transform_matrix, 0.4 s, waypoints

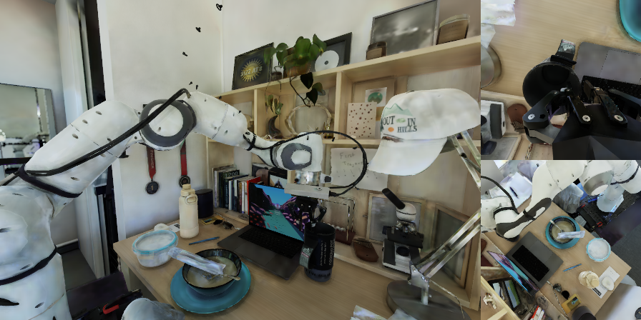R 714 -208 166, -2 -1 -100, -36 93 0, 31. Camera 95 -559 500, 65 75 -12, 75 -66 -1
matrix: -0.933 -0.360 -0.023 0.714 -0.360 0.933 -0.005 -0.208 0.024 0.004 -1.000 0.166; gripper: 0.031

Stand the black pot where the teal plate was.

matrix: -0.935 -0.355 -0.001 0.713 -0.355 0.935 -0.002 -0.206 0.002 -0.002 -1.000 0.164; gripper: 0.000
